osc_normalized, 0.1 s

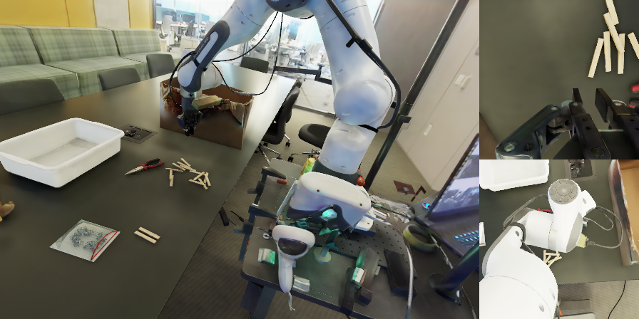R 598 -162 137, -3 1 -100, 23 97 0, 20. Camera 89 662 599, 25 -82 -51, -91 -38 16

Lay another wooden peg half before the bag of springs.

[0.006, 0.040, -0.064, -0.002, -0.006, -0.037, 0.52]
